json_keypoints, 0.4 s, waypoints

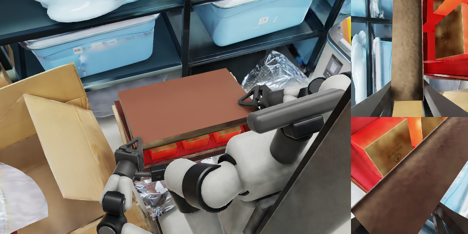R 293 -121 115, 47 63 -62, 21 60 77, 56. L 256 247 150, 79 -56 -26, -27 7 -96, 30. Camera -263 322 1082, 51 -19 -84, -34 -94 0
{"right": {"points": [236.8, -196.1, 189.6, 285.3, -143.3, 86.2, 301.1, -97.8, 144.6]}, "left": {"points": [161.4, 314.0, 181.0, 249.1, 248.8, 125.6, 262.6, 245.2, 173.6]}}

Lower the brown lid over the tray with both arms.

{"right": {"points": [233.4, -199.1, 179.3, 288.2, -135.5, 91.6, 295.5, -113.5, 119.7]}, "left": {"points": [158.8, 312.8, 170.9, 251.1, 245.5, 132.9, 255.9, 244.1, 152.3]}}
